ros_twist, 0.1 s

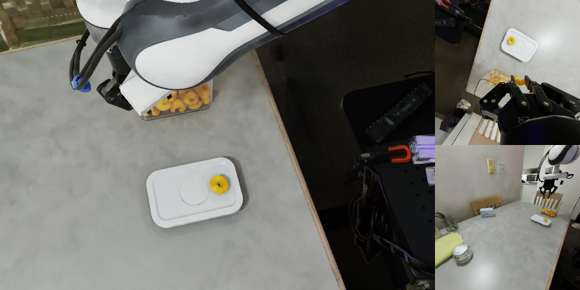R 542 -232 207, -7 0 -100, 91 42 -7, 34. Camera 554 161 819, -12 -43 -90, -96 27 0

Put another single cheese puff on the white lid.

twist: {linear: {x: 0.028, y: 0.131, z: -0.050}, angular: {x: -0.03, y: -0.14, z: -0.01}}
gripper: {position: 0.034}
